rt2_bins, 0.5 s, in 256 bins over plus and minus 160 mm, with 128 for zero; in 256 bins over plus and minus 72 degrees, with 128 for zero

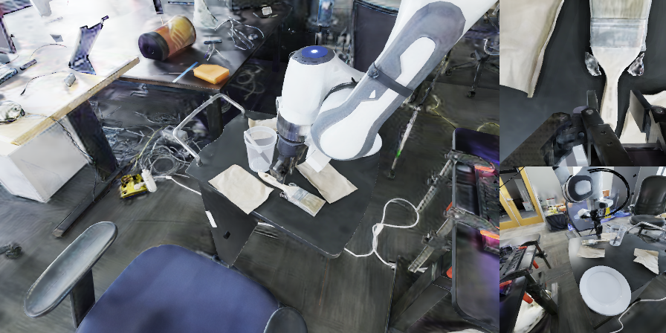R 586 93 54, 10 -8 -99, 22 97 -6, 36. Camera 428 600 591, 33 -64 -69, -89 -45 -2

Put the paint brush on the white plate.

0 129 127 116 128 128 128 151
